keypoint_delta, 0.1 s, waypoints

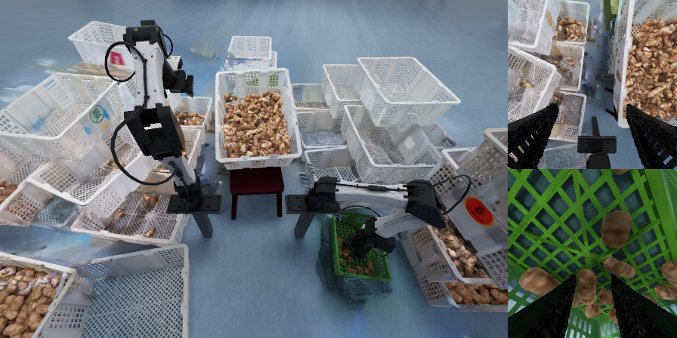R 466 1015 313, 0 100 -1, 68 -1 -73, 49. L -270 419 679, 2 88 47, 100 -2 1, 94. Camera 1039, 1 78 62, 100 -1 0

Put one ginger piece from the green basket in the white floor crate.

R496501501503499498495500503 L500500500
